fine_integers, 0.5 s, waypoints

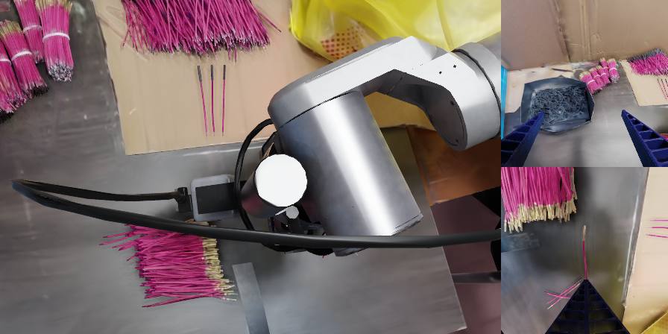R 274 -24 52, 4 0 -100, 97 -24 3, 1. L 352 328 237, 81 -20 -56, -26 -97 -3, 103. Camera 226 141 715, 13 -21 -97, -37 -92 15
27366,-2393,5241,24575,19267,471,118,35202,32787,23721,26662,-3732,14325,10340

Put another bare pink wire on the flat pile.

27145,1134,5345,31649,3619,100,0,35202,32787,23721,26662,-3732,14325,10340
